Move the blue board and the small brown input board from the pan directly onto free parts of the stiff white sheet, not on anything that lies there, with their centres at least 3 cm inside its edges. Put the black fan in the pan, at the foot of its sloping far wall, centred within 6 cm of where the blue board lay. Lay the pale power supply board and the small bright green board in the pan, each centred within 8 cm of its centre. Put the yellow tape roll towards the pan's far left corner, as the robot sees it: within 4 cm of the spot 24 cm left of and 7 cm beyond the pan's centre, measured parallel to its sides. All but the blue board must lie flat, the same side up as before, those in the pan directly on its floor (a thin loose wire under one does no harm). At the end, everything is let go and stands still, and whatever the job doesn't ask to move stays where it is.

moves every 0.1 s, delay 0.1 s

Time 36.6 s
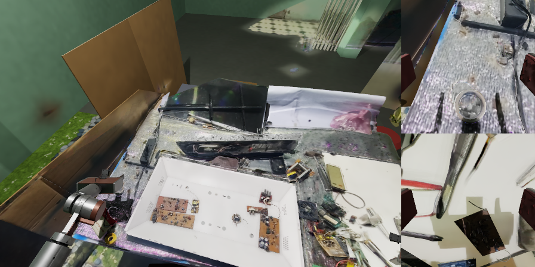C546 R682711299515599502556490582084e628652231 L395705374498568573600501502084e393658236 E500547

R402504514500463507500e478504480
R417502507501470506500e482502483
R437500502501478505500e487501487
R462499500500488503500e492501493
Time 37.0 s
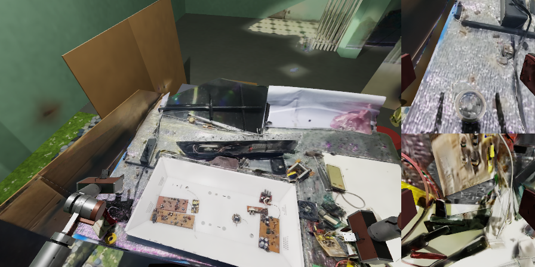C546 R644713304504600507509493599084e619654223 L395705374498568573600501502084e393658236 E500547

R486499500500496501500e497500498
R496500500
hold
hold
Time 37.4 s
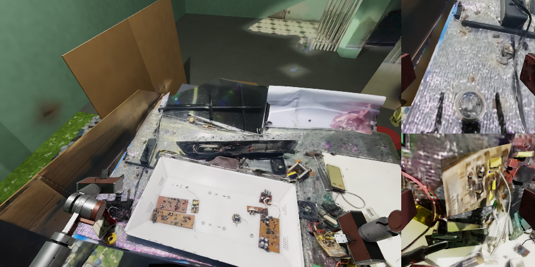C546 R638713304502600507503493600084e617654221 L395705374498568573600501502084e393658235 E500547

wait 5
R501509502e499500500
R502528505e496501501
R501531504e495501501
R500514501e497500500
R500502500
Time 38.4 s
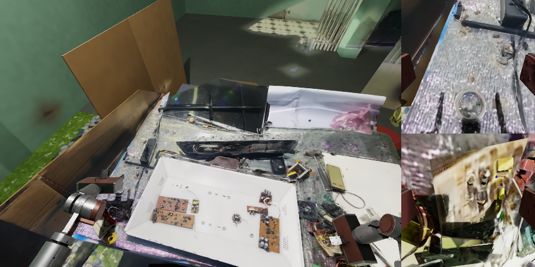C546 R638722305501600507502493600084e616655221 L395705374498568573600501502084e393658235 E500547

hold
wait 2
R500506500
R501512501
R501514501
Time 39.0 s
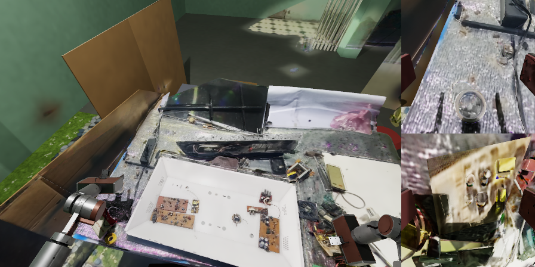C546 R638724305502600507502493600084e616655221 L395705374498568573600501502084e393658236 E500547

R500513501
R500508501
R500504500
R500504500
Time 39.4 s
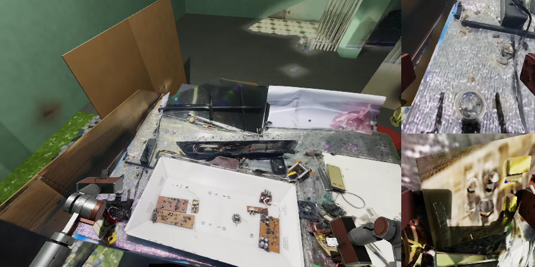C546 R638728305501600507502493600084e615655221 L395705374498568573600501502084e393658236 E500547

R500504500
R500502500500500500460
R500501500500500500460
R500500500500500500460
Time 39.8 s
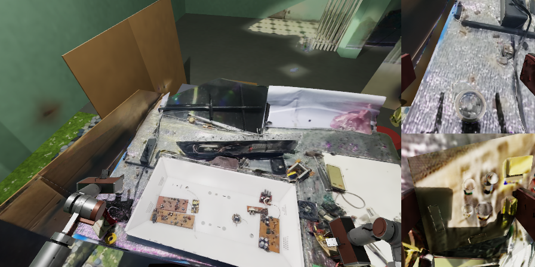C546 R638729305502600507502493600073e615655221 L395705374498568573600501502084e393658236 E500547

R500500500500500500460
R500500500500500500460
R500494500
R500488499
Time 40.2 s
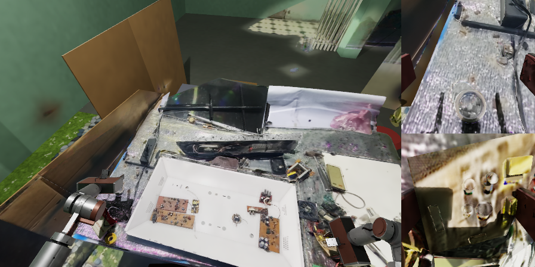C546 R638729305502600507502493600073e615655221 L395705374498568573600501502084e393658236 E500547

R500486499
R500487500
R500487500
R500486500
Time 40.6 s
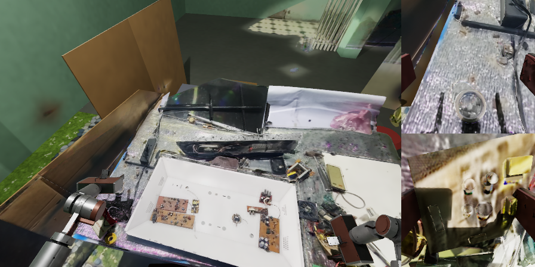C546 R637724305501600507501493600073e615655221 L395705374498568573600501502084e393658236 E500547

R500486500
R500489500
R501489500
R501487500
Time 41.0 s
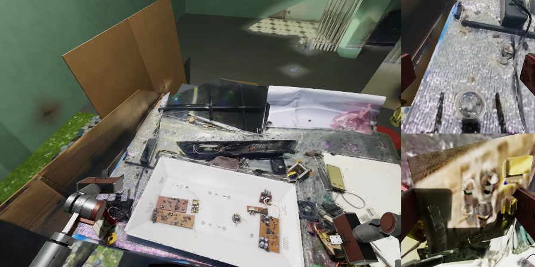C546 R637719305501600506501494600073e616655222 L395705374498568573600501502084e393658236 E500547

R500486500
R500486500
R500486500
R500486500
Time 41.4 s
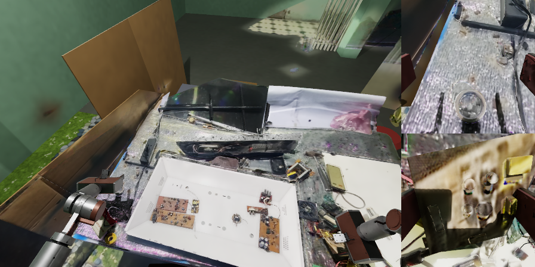C546 R637713304501600506501494600073e617654222 L395705374498568573600501502084e393658236 E500547

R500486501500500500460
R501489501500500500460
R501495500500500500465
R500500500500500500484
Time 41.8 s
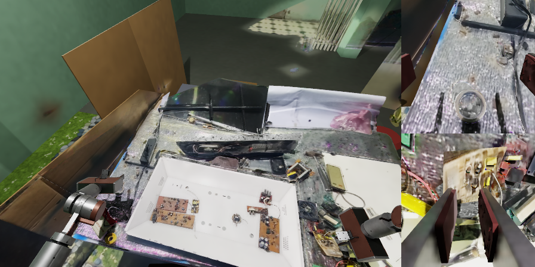C546 R637708305501600506501494600008e619654224 L395705374498568573600501502084e393658236 E500547

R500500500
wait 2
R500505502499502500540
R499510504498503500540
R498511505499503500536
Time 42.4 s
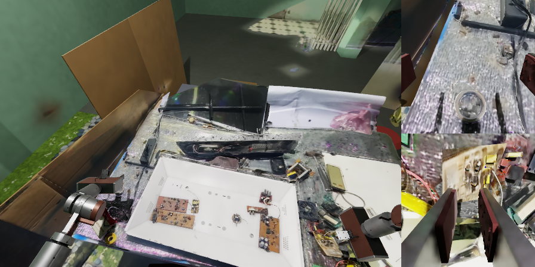C546 R638708305502600506502494600016e619654224 L395705374498568573600501502084e393658236 E500547

R499509505499503501513
R499508504499503501500
R499507503499503500500
R499507503499503500500
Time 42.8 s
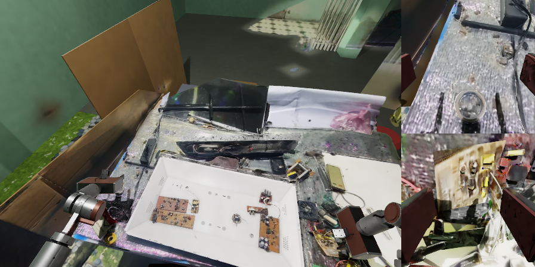C546 R638713307501600504508496600052e617655227 L395705374498568573600501502084e393658236 E500547

R500506503
R500506503499502500500
R499505502
R499503502499501500500
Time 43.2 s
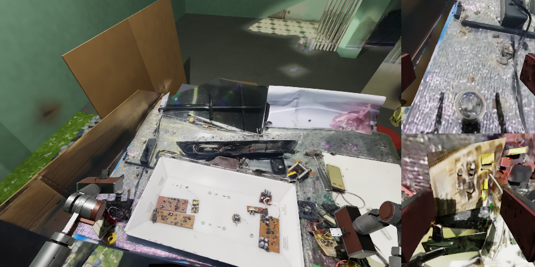C546 R638715308501600502511497599052e616656229 L395705374498568573600501502084e393658236 E500547

R500504502
R500504502500502500500
R500503501
R499503501
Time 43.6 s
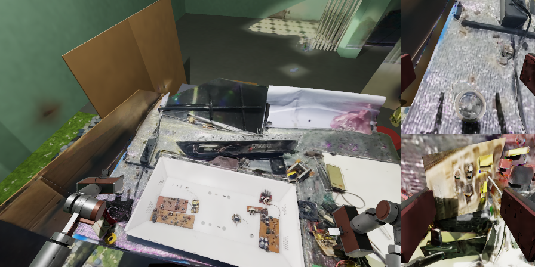C546 R637717309501600501513498599052e615656230 L395705374498568573600501502084e393658236 E500547

R499503502499501500500
R500502502
R500502501
R500502501500501500500
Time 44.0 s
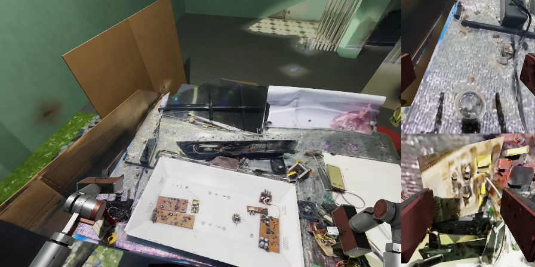C546 R637718310501600501514499599052e615656232 L395705374498568573600501502084e393658236 E500547

R500502501
R500502501499501500500
R500502501
R500502502
